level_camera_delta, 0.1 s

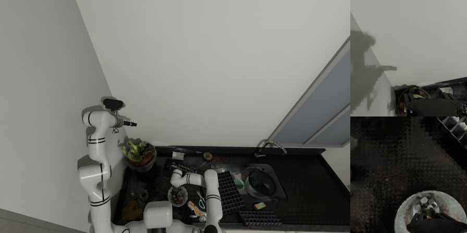R 18 1205 350, 0 100 -1, 90 0 44, 16. L -271 663 581, 8 79 61, 98 3 -17, 62. Camera 1255, 1 72 70, 100 -1 0

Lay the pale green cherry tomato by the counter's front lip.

R496465486498505500499
